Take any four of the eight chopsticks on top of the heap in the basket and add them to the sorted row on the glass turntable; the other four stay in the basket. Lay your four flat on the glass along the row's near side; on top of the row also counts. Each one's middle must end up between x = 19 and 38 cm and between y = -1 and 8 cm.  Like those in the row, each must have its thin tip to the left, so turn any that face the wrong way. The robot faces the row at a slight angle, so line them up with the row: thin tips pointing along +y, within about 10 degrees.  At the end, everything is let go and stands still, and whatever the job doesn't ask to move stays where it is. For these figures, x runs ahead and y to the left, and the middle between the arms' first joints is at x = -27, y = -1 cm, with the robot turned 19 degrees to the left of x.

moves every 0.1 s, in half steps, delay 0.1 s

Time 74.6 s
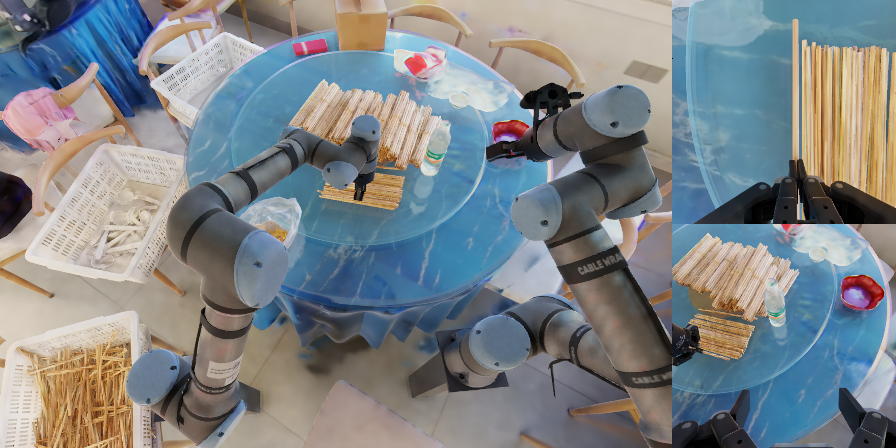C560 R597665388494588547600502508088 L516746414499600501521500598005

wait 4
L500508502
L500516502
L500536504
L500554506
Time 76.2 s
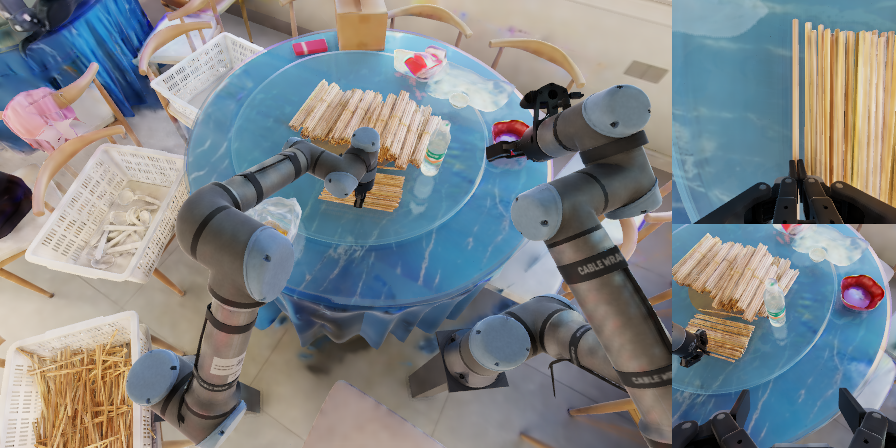C560 R597665388494588547600502508088 L517757415499600500521500598005

hold
hold
hold
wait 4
L500500500498500500514
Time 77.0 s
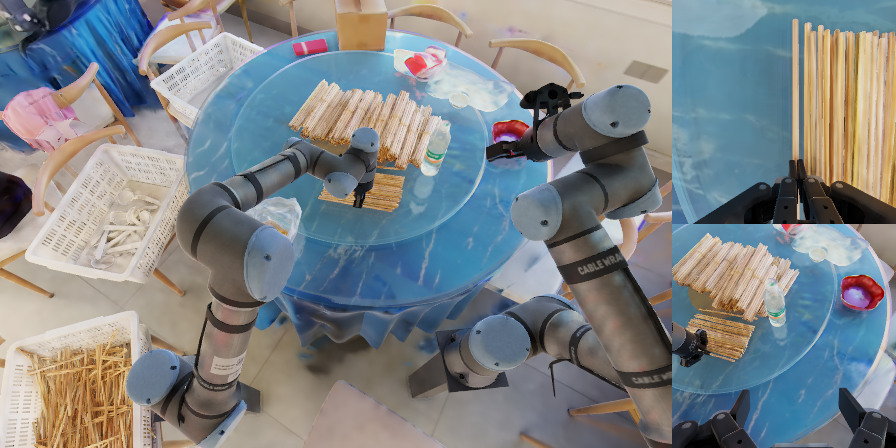C560 R597665388494588547600502508088 L516757415499600500521500598005

L500500500498500500506
L500500500498500500506
L502498500500500500506
L502488500
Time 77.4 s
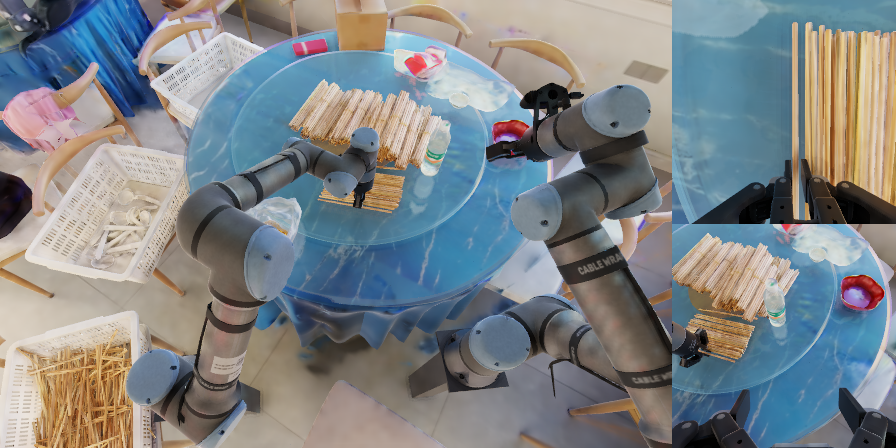C560 R597665388494588547600502508088 L516757415499600500521501598012

L502478500
L500450500
L498422500
L488378497
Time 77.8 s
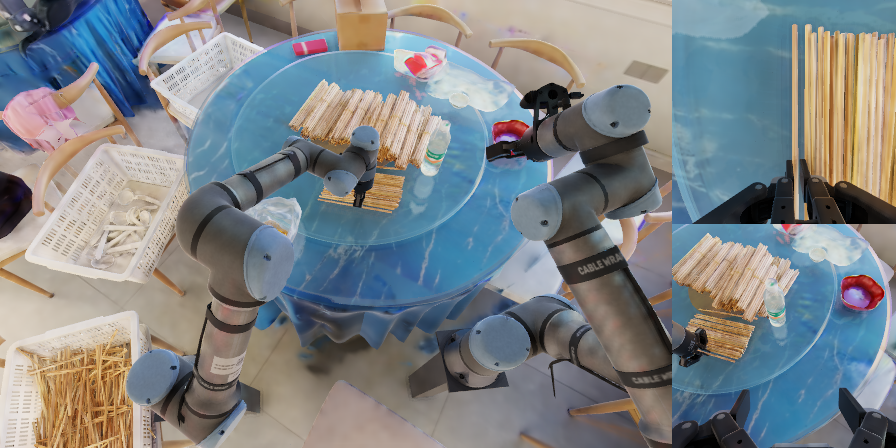C560 R597665388494588547600502508088 L516756415499600499521501598010

L480346493
L451322485
L425308477502502498500
L382336463502506498505
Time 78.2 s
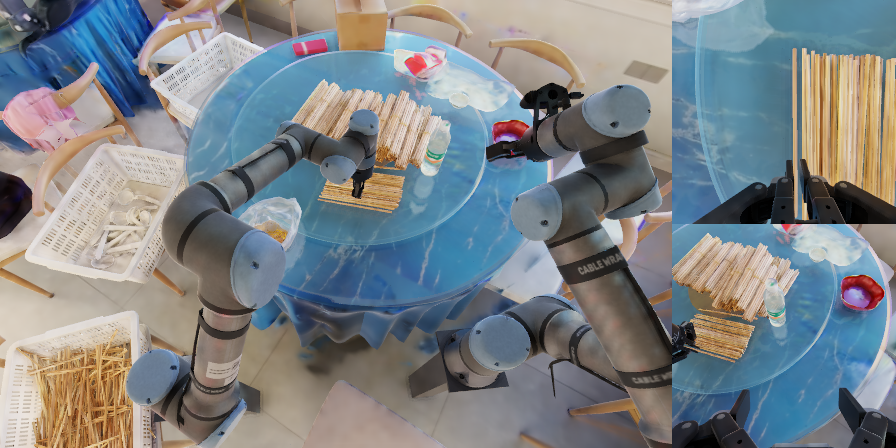C560 R597665388494588547600502508088 L514739414499600499521501598010

L347368451502508498505
L313416437500512500505
L294452429500516500505
L280474425500520500500
